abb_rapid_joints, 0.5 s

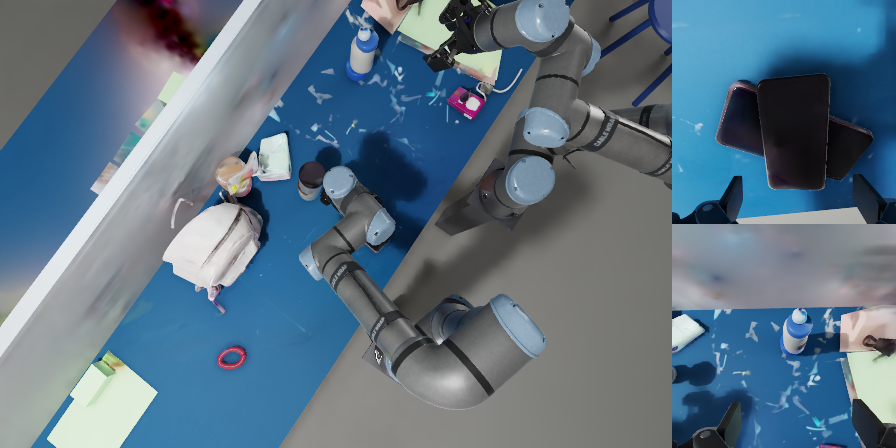R joints -71 -54 -111 -77 81 16, 381 -336 424, 50 0 -87, 0 -100 0, 88. L joints -106 -92 -123 -74 87 -8, 287 46 75, -34 5 -94, -14 -99 0, 87. Camera 268 218 1452, 7 -9 -99, -82 -57 0
T_ROB_R: MoveAbsJ [-71.3,-53.8,-111.2,-76.5,80.8,16.3], vmax, fine, tool0;
T_ROB_R: g_MoveTo 87.6;
T_ROB_L: MoveAbsJ [-106.4,-92.4,-123.3,-73.9,87.4,-8.1], vmax, fine, tool0;
T_ROB_L: g_MoveTo 87.0;

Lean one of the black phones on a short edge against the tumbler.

T_ROB_L: MoveAbsJ [-106.2,-92.7,-124.1,-73.1,87.2,-8.1], vmax, fine, tool0;
T_ROB_L: g_MoveTo 87.2;
